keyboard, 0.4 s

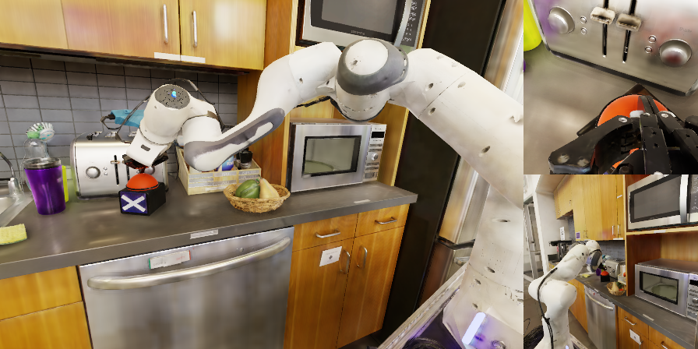R -366 219 762, -51 66 56, 74 0 67, 0. Camera 500, 1 28 96, 100 -4 0

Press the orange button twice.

> a4 r37 w1 x1
